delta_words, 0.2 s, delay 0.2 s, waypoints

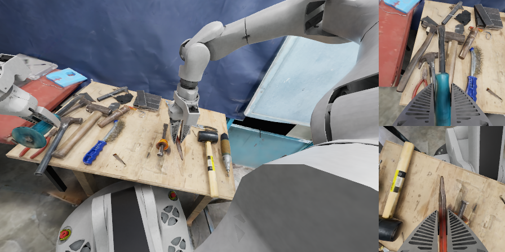R 63 483 413, 4 99 -13, -96 0 -28, 18. L -376 445 370, 8 92 37, 100 -8 0, 39. Base. Head -27 47. Camera 577, 16 68 72, 97 -23 0

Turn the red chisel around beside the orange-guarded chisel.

R left 20 up 5 away 10 tipaway 2 cw 5 close 18 L right 0 tipaway 0 close 39 B499500499 E500498
